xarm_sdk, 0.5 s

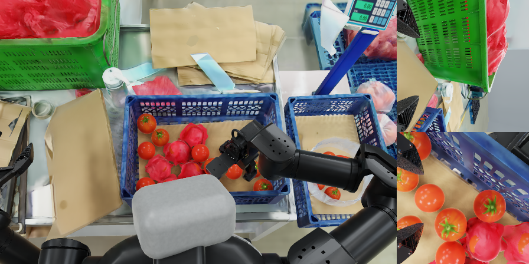R 337 -156 311, -1 4 -100, 77 64 2, 81. L 377 455 509, 90 -34 -26, -35 -94 1, 92. Camera 12 -26 1397, 38 -1 -92, -2 -100 1
right.set_servo_cartesian([337.2, -156.4, 310.5, 179.0, -2.3, 129.8])
right.set_gripper_position(743)
left.set_servo_cartesian([376.5, 454.7, 509.3, 177.7, -75.2, -18.5])
left.set_gripper_position(850)

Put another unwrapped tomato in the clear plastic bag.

right.set_servo_cartesian([337.1, -155.7, 288.2, 179.1, -2.4, 129.4])
right.set_gripper_position(695)
